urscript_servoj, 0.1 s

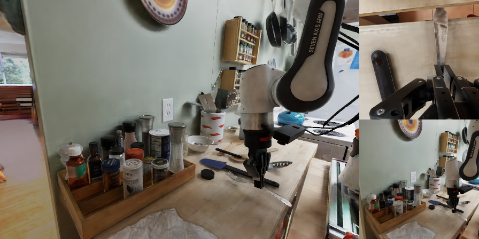R joints 10 7 26 -164 14 164 27, 241 193 42, -18 3 -98, 11 99 1, 9. Camera 126 686 331, 66 -72 -22, -73 -68 4
servoj([0.1793, 0.1260, 0.4463, -2.8692, 0.2524, 2.8666, 0.4740])
rq_move(228)

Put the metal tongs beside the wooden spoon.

servoj([0.1797, -0.1413, 0.4794, -2.9012, 0.3766, 2.6383, 0.3919])
rq_move(255)
